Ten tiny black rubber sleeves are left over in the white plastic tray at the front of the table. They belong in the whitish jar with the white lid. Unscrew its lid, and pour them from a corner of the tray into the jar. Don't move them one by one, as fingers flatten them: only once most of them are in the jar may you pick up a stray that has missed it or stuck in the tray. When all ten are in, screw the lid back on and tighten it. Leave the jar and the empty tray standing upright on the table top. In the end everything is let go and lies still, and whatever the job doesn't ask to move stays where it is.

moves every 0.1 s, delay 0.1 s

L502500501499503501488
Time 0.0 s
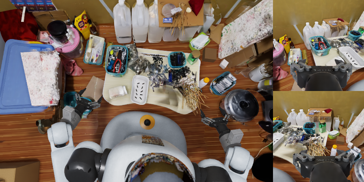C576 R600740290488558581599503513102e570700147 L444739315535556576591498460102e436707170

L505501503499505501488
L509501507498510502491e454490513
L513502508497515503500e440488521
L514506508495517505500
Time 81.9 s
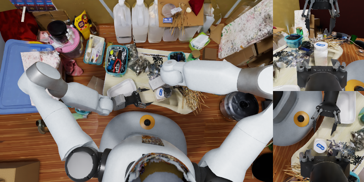C576 R537743315501600500456501590076e600610285 L525760311587542526529499404077e408654304

R500497500e492488497 L496498497
Re492490498 L498498498
R503499501
R502500500
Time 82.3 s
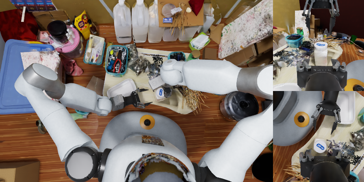C576 R536741314501600499456501590076e599608285 L523760310587542526529499404077e406654302

hold
hold
hold
hold
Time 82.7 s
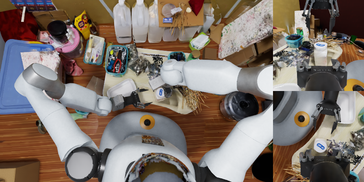C576 R537741314501600499456501590076e599607285 L523759310587542526529499404077e406654302

hold
hold
hold
hold
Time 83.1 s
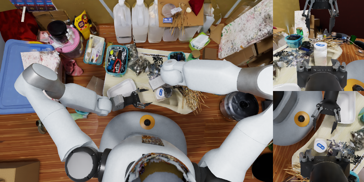C576 R537741314501600499456501590076e599607285 L523759310587542526529499404077e406654302

hold
hold
hold
hold
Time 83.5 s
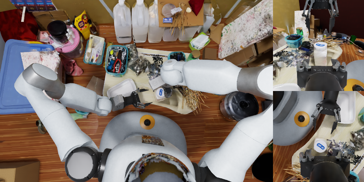C576 R537741314501600499456501590076e599607285 L523759310587542526529499404077e406654302

done
